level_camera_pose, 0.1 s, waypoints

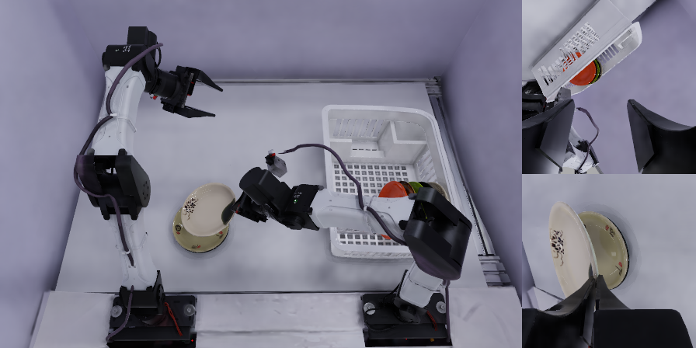R -60 840 391, -49 69 54, 77 62 -10, 4. L -117 682 594, 68 69 24, 31 -57 76, 55. Camera 968, 0 87 50, 100 0 0
R485710348451569554577562490004 L471671399568569524531443576055

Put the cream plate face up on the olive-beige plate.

R477713345441563551569572492000
